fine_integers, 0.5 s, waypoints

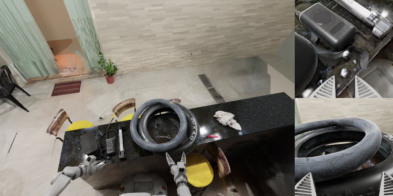R 359 -264 156, 94 -1 -35, -1 -100 0, 119. L 333 323 47, 45 -30 -84, -56 -83 0, 31. Camera -57 -53 1269, 67 -1 -75, -2 -100 -1
35858,-26374,15580,25825,-186,17831,11870,33341,32342,4685,27381,-8446,8052,3108

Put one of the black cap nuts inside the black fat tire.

35857,-26374,15580,25825,-186,17831,11870,35407,31004,2272,27284,-8507,8164,3238
